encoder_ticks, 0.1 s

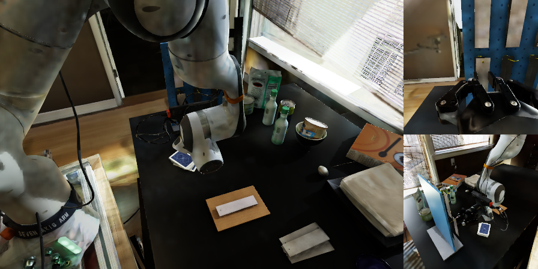R joints -17 43 19 -133 99 104 5, 462 279 150, 23 97 0, 97 -23 0, 30. Camera 160 -400 626, 37 66 -65, 86 -51 -2
1850,2535,2264,538,3170,3231,2108,30

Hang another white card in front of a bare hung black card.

1859,2536,2272,541,3194,3245,2101,0
